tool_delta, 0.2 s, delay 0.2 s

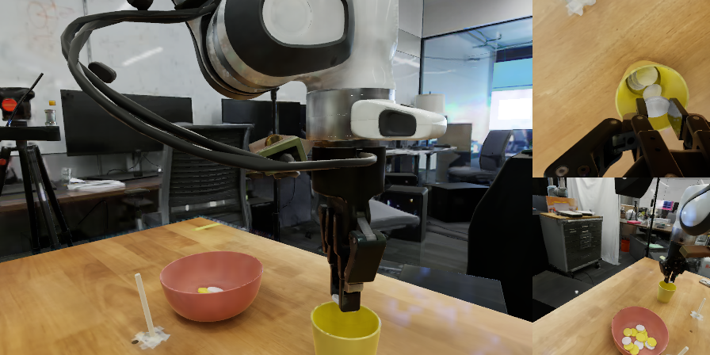R 84 182 349, 0 100 0, -11 0 99, 28. Camera 296, 0 14 99, 100 2 0

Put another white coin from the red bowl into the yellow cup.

R498502516500500500472
